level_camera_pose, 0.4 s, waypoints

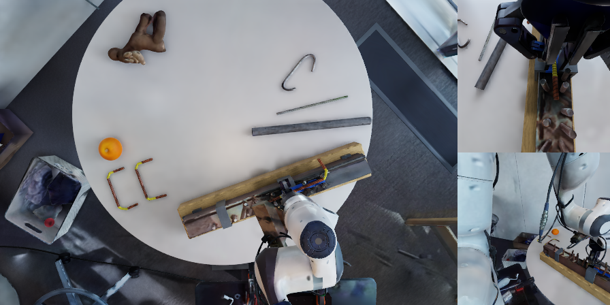R 160 952 -249, 0 100 0, 40 0 -92, 21. Camera 1100, -1 99 -13, 100 1 0
R540738188500600500540500408021

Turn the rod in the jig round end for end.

R540738188500600499540500408000
